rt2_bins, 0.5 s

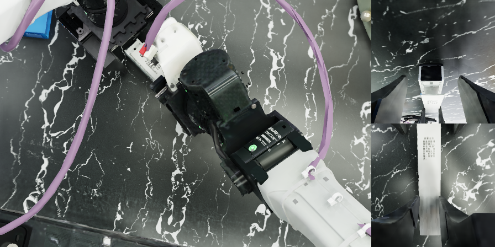R 281 26 46, 39 58 -72, 83 -56 0, 27. L 339 113 21, -6 -10 -99, 84 -54 1, 67. Camera 143 -9 767, 13 3 -99, 22 -98 0

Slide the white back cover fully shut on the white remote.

0 128 128 124 127 128 128 132 128 128 128 128 128 128 110
